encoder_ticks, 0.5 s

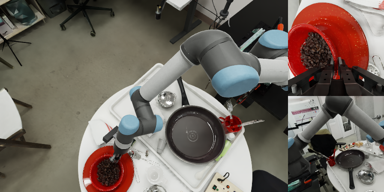R joints -203 -27 77 -163 -76 59, 822 -144 62, 44 7 -90, -88 -16 -44, 7. Camera 795 44 1017, -28 -33 -90, -74 67 -1
-265,1741,2929,190,1184,2724,7

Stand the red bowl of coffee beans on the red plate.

-267,1748,2927,186,1185,2723,0
